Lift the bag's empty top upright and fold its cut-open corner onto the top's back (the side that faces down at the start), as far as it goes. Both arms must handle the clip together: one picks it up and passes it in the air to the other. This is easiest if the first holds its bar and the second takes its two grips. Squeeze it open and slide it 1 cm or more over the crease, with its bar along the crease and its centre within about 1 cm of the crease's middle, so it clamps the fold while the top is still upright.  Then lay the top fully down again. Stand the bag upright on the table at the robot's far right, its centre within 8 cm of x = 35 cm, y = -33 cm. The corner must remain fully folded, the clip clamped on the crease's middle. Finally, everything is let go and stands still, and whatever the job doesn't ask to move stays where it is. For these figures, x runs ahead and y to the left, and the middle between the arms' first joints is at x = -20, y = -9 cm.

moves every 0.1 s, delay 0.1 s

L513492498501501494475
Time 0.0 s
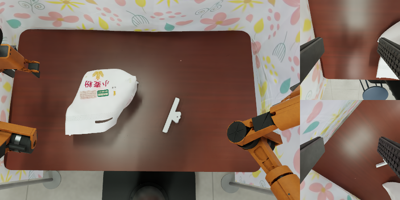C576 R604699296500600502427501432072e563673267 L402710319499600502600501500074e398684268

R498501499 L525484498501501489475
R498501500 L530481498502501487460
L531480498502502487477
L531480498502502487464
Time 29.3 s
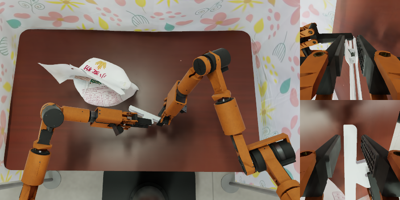C576 R512745288470591472483466408030e575693250 L502737283587549496452585478018e414709212

hold
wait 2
R502494502500500500512
R503489503500500500512
R504487504500500500508
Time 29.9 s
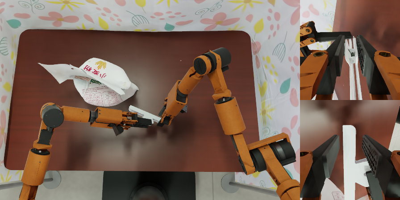C576 R512743288470591471484466408040e575693251 L502737283587549496452585478018e414709212

R504487504 Le486500503
R504487505 Le483500503
R504487505
R503488504
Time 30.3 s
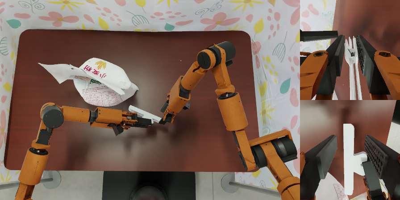C576 R514737290470591471484466407041e576691253 L502737283587549497452585478018e411709214

R501475505502502503510 L491488500494500502483
R499460508504503507510e507497507 L481476501489500504483
R496455508505504509514e506497506 L477471504489501505491e481495532
R494454507506505510509 L477471503489501505493e481493534
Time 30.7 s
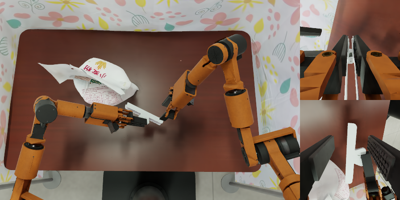C576 R514723293462590477483469407051e577690255 L496729284585552489447578466009e408708221

R493455506506504510514 L478472502489501505493
R493454506506504511510 L477471503489501505493
R492454506506505511514 L477471503489501505493
R492454506506505511510 L477471503488501505493
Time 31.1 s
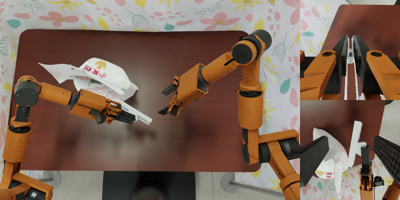C576 R511703296447584489480475405065e576689257 L486717284580556479441567454009e403704233

R495473503503502506507 L487483502494500502493
R499493501 L496495502
hold
hold
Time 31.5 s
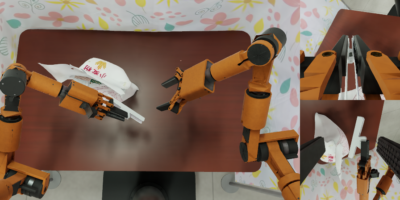C576 R510696297442581492480477405071e575688257 L482713285579556476440563450009e401702240

hold
L495496506498499502493e496496508
L480486521495494506493e493489523
L465473537493489509493e490480538
L457463543492487510493e488474545
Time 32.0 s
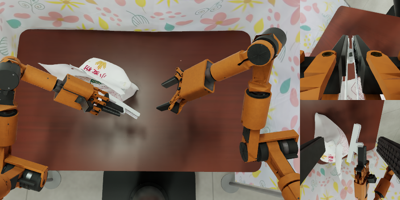C576 R510696297442581492480477405071e575688257 L475707293576561479440555441009e400698248

L460462537493488509493e489473542
L473473524496492506493e492480527
L490489510498497502493e496491511
L498498503
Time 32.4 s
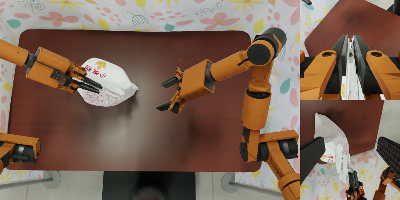C576 R510696297442581492480477405071e575688257 L463696304573566483444545430009e397690259

hold
hold
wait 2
L499501501
L499501502
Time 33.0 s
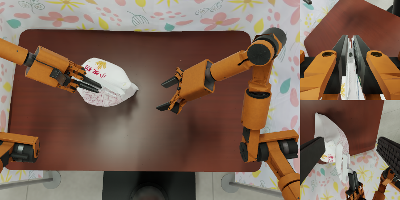C576 R510696297442581492480477405071e575688257 L463696304573566483444544430009e396690260

L499501502
L499501502
L498501502
L498501502
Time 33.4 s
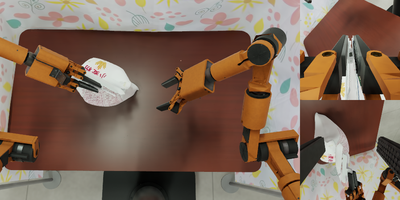C576 R510696297442581492480477405071e575688257 L463697305573566483444544430009e396690260

L499501502
L499502502
L499502502
L500502502
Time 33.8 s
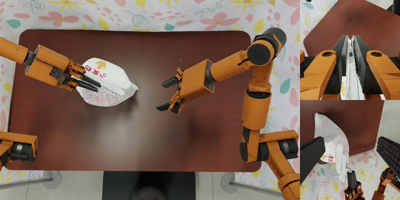C576 R510696297442581492480477405071e575688257 L463697305573566482444544430009e396690260

L500502502
L499502502
L499502501
L499502501
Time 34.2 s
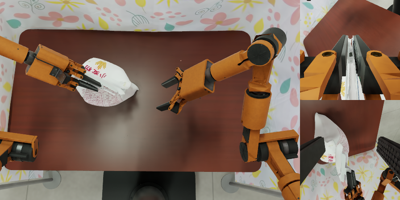C576 R510696297442581492480477405071e575688257 L463698306573566482443544430009e396690260

L500502502
L500502502
L499501502
L499501502
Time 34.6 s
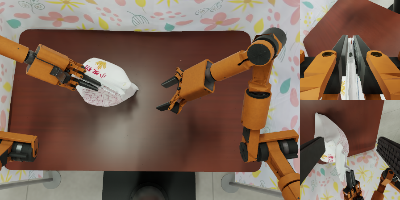C576 R510696297442581492480477405071e575688257 L462699307573566482444544430009e396690260

L499502502
L500502501
L500502501
L499502502
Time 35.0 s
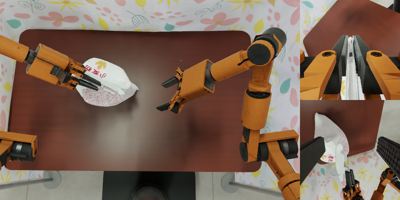C576 R510696297442581492480477405071e575688257 L462699307573566482444544430009e395690260

L499502502
L499502502
L499502502
L499502502
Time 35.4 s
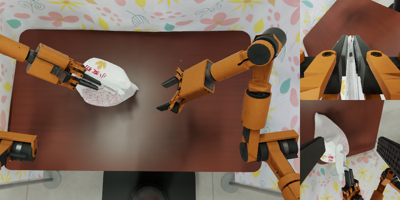C576 R510696297442581492480477405071e575688257 L462700308573566482444544430009e395690260

L500502501
L500502501e504501499
L499502502
L499502502
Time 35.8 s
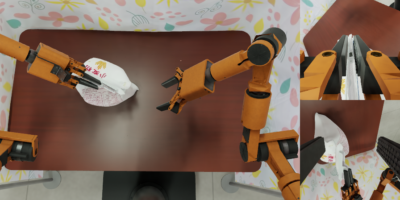C576 R510696297442581492480477405071e575688257 L462701309573566482444544430009e396690260

L499502502
L500502501
L500502501
L499502502
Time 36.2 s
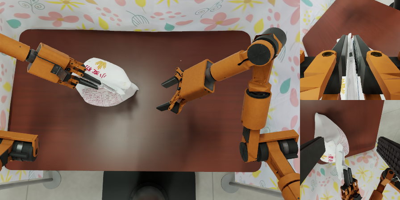C576 R510696297442581492480477405071e575688257 L462702309573566482444544430009e396690260

L499502502
L500502502
L499502502
L499502502
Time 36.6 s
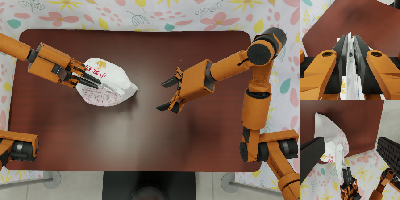C576 R510696297442581492480477405071e575688257 L462702309573566482444544430009e396690260

L500500500
L500500500
hold
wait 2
L500500500500500500522
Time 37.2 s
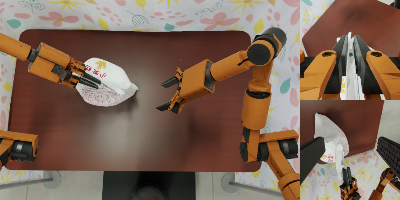C576 R510696297442581492480477405071e575688257 L462703309573566482443544430009e396690260

L500500500500500500522
L500500500500500500518
hold
hold
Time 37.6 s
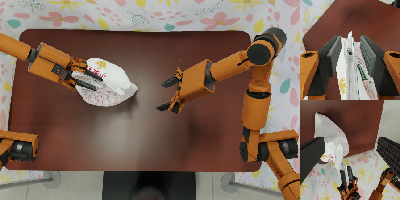C576 R510696297442581492480477405071e575688257 L462702310573566482444544430029e396689261

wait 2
L498488497
L496476494
L497472507500500500486
L499473520500500500486
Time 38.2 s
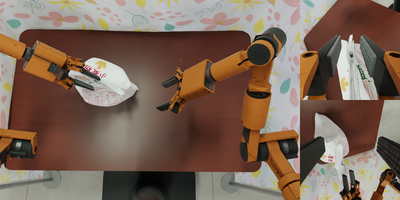C576 R510696297442581492480477405071e575688257 L460695310573566482444544430024e396686264

L500472525500500500477
L500472525500500500488
L500483515
L500495504
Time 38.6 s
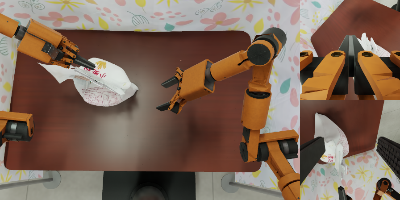C576 R510696297442581492480477405071e575688257 L460685319573566483444544430000e396679273

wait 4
R501501501e500500499
R505502504502501498500e499500499
R510504509505502496500e497500499
R515506513507502494500e496500498
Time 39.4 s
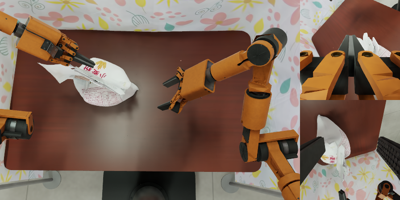C576 R512697299445583496478481404071e574688257 L460685319573566483444544430000e396678274

R520508515507502492500e495500498
R525508517508503490500e494500498
R529506518508504489500e494500497
R534505517508505489500e493500497
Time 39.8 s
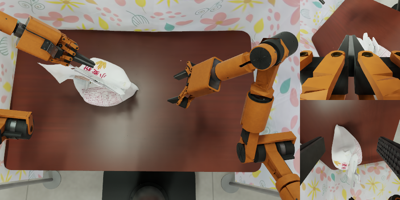C576 R523700306458590508472496404071e572687257 L460685319573566483444544430000e396678274

R539504515507506488500e493501496
R543503512506507487500e493500496
R545501508505507487500e492500496
R545501503503507488500e492500495
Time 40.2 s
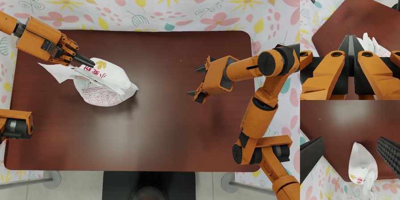C576 R541701311477595520465511407071e569687255 L460685319573566483444544430000e396678274

R545500498502508488500e492500496
R544499492500509489500e492500496
R541498488499509491500e492499496
R537498485498509492500e493499497
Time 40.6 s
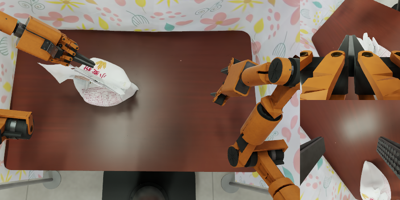C576 R560701308496597523456518412071e565687254 L460685319573566483444544430000e396678274

R532499483497508493500e494499497
R526499483497507495500e494499497
R522499483497507497500e495499498
R517500485497505498500e496499498
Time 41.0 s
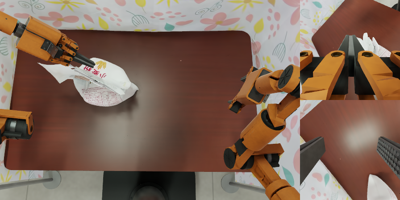C576 R572700301506598518448518416071e563687252 L460685319573566483444544430000e396678274

R512500489498504498500e497499499
R506500493498503499500e498500499
R502500498e499500500
hold
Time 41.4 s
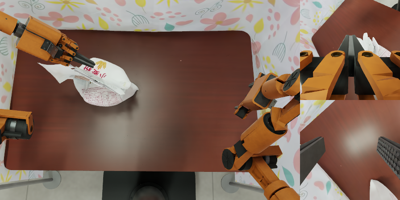C576 R575700297508599515445517418071e562687252 L460685319573566483444544430000e396678274

hold
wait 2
L497502504501500501500e501499501
L489509514503499503500e503498503
L479518524504497507500e507496505
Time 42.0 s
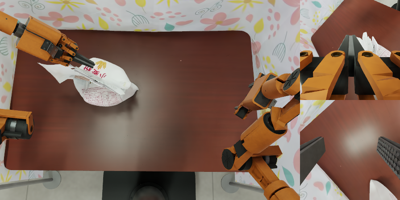C576 R575700297508599515445517418071e562687252 L459687321572568484443544431000e397677274

L470524528503497510500e509493507
L463528528503497512500e511491509
L460528523502498513500e512491509
L462526515500500512500e511491509
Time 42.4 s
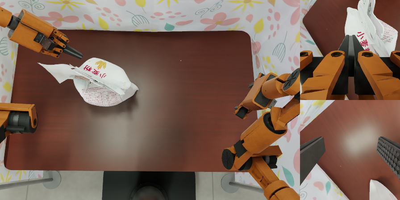C576 R575700297508599515445517418071e562687252 L444699333560579490439538431000e401674277

L466522509499501510500e511491508
L474516504498501508500e509493506
L485509501498500505500e505495504
L495503501e502498502
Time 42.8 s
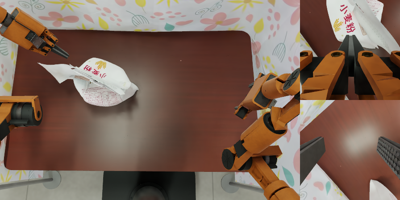C576 R575700297508599515445517418071e562687252 L433706335550586488434529431000e404672280

hold
hold
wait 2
L498501494
L496502488499500500500
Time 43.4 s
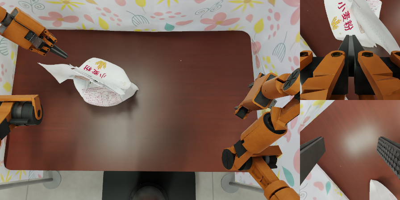C576 R575700297508599515445517418071e562687252 L432706335550586488434528431000e404672279

L496502486498500500500
L496502487498500500500
L495502487498499501500
L496503486498499501500
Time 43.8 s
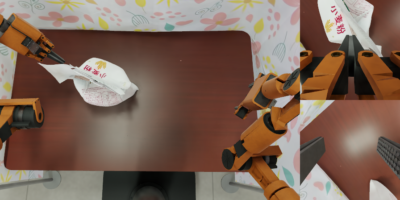C576 R575700297508599515445517418071e562687252 L430707329549586486434526430000e405674277

L498502491
L498502491498500500500
L497503488497500500500
L496504487497499500500
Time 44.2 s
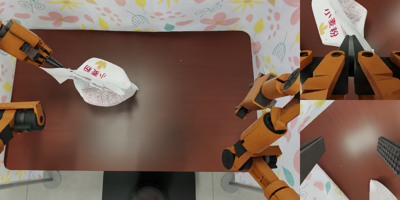C576 R575700297508599515445517418071e562687252 L429708325549586483434524429000e405677275

L497503487497499500500
L497503486497499500500
L497504486497499500500
L498503492
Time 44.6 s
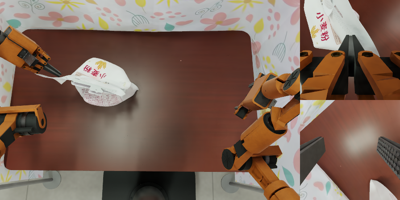C576 R575700297508599515445517418071e562687252 L427709319549585480435520427000e405679273

L499503492497500500500
L499505489496499500500
L499507487495499500500e494506494
L499507487495499500500e493506494
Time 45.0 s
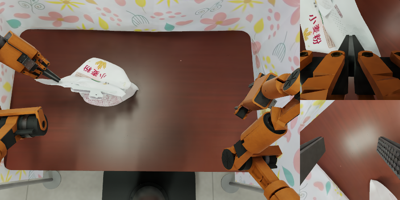C576 R575700297508599515445517418071e562687252 L427711315549584476436516425000e405680272

L498506487495499501500
L498506487495499501500
L499508489495499500500
L500511490495499500500
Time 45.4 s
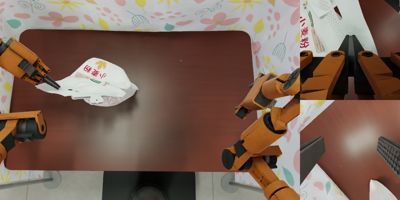C576 R575700297508599515445517418071e562687252 L426714310549582471437511423000e404683269

L500511490495499500500
L500511490495499500500e492506493
L501511491495499501500e491506493
L500511490495499501500
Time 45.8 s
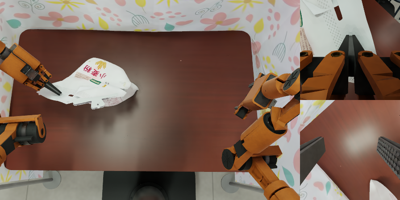C576 R575700297508599515445517418071e562687252 L426718306549580466438504422000e403684267

L500506494
L501508496497499500500
L502511496496499500500
L502513495496499500500
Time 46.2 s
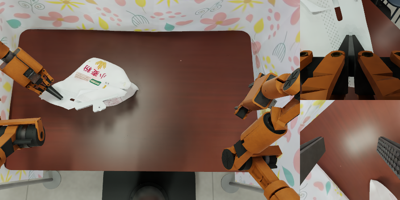C576 R575700297508599515445517418071e562687252 L427722303549579462439500421000e401686266

L501513494495499500500
L501513494495499501500e493503496
L502513495496499501500e493502496
L501508497
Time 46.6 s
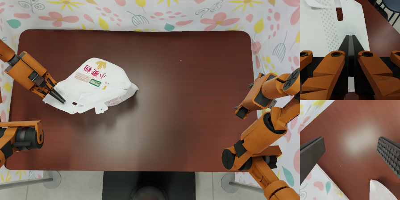C576 R575700297508599515445517418071e562687252 L427728301549577458440494420000e400687264

L501508499
L502512500
L503514499
L503513499
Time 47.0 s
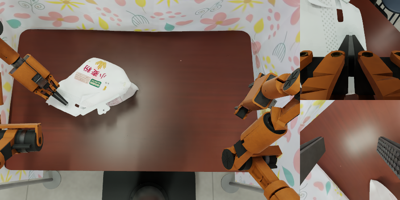C576 R575700297508599515445517418071e562687252 L428732301549576458440494420000e400688263

L502509499
L500504500
hold
L500491509501500501514
